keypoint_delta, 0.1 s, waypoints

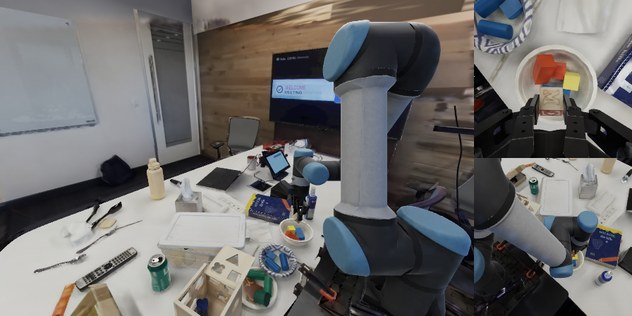R 281 544 715, 2 100 -9, -18 9 98, 28. Camera 684, 0 36 93, 100 -1 0

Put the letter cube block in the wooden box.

R500499499495503532505497477
